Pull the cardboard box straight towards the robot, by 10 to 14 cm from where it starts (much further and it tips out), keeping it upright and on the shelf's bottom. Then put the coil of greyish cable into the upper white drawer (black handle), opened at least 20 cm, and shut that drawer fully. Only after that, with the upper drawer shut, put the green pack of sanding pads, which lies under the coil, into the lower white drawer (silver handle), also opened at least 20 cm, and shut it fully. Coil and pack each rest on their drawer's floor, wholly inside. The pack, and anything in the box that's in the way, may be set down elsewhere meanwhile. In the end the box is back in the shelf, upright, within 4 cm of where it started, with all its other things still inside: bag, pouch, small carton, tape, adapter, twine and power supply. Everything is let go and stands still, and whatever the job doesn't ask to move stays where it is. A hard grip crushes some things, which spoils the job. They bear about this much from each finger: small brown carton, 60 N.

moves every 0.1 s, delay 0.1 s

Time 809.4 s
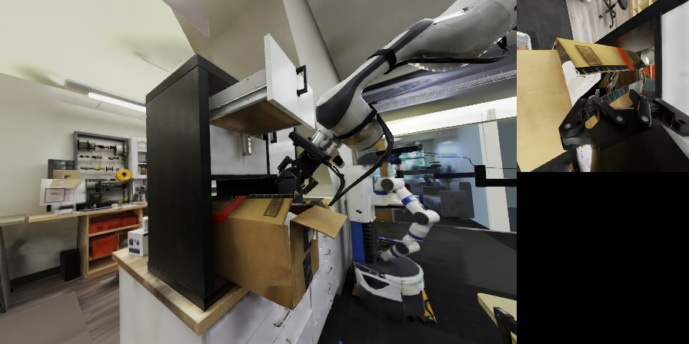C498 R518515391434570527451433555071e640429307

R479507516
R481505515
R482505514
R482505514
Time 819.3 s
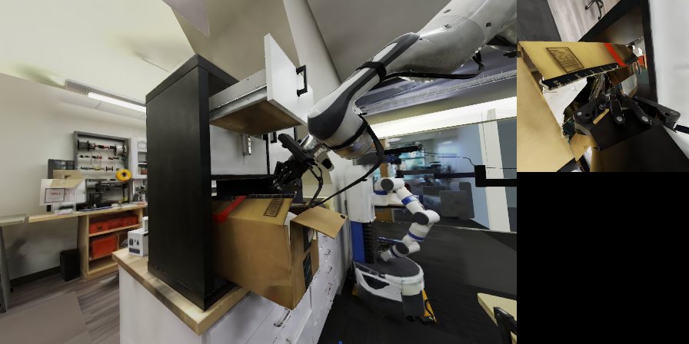C498 R512514397434566536463430561008e634431313

R490505506
R489503506
R489502505
R489502505
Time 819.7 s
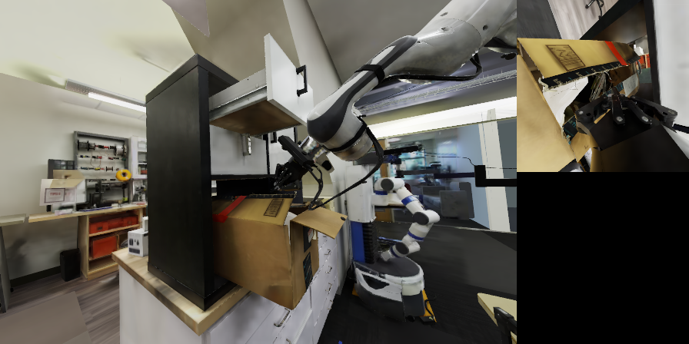C498 R512516398435567536463430561000e633431313

R489502505
R490501505
R492499505
R494499503
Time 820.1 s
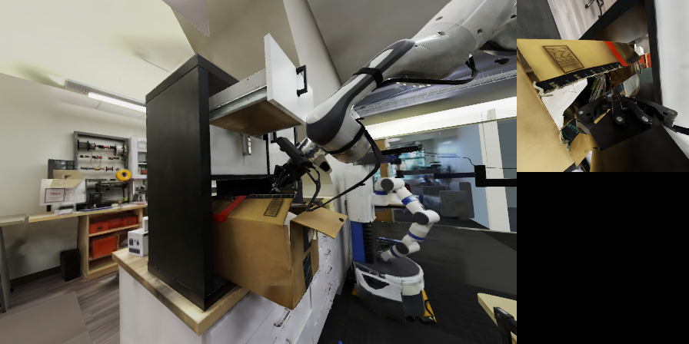C498 R510517399435567536463431562000e632432315

R497498502
hold
R502499500
R503499499
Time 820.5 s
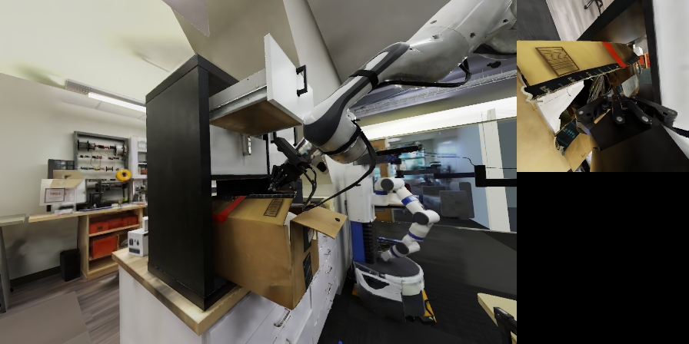C498 R508516399435566536464431562000e631432316

R502500498
R502500498
R502500498
R502500498
R496503502502500498500
R492506503504499497500
R487512507505500495500
